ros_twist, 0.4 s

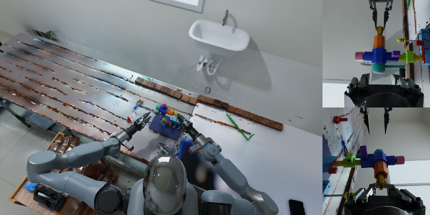R 524 -68 196, 78 62 -1, 5 -4 100, 24. L 518 109 193, 76 -65 2, 0 -3 -100, 49. Camera -125 12 1229, 56 2 -83, 7 -100 2

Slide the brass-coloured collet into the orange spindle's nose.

right_twist: {linear: {x: 0.008, y: 0.025, z: 0.000}, angular: {x: 0.00, y: 0.00, z: 0.00}}
right_gripper: {position: 0.011}
left_twist: {linear: {x: 0.000, y: 0.000, z: 0.000}, angular: {x: 0.00, y: 0.00, z: 0.00}}
left_gripper: {position: 0.050}
